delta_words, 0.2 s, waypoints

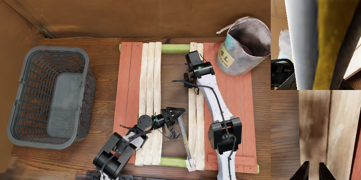R 148 1050 311, 1 100 10, 100 0 -7, 12. L 82 994 162, 93 8 35, -1 98 -17, 38. Camera 1128, -12 96 26, 99 13 0

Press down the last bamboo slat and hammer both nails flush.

R close 1 L right 8 up 12 away 1 tipaway 3 cw 1 tipright 1 close 38
